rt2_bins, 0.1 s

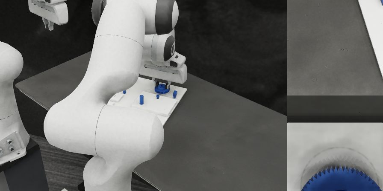R 597 65 40, -1 -2 -100, 28 -96 2, 33. L 325 400 290, -5 1 -100, -2 -100 -1, 0. Camera -382 -705 840, 62 55 -57, 66 -75 0

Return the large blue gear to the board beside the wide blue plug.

0 128 128 128 128 128 129 255 128 128 128 128 128 128 255
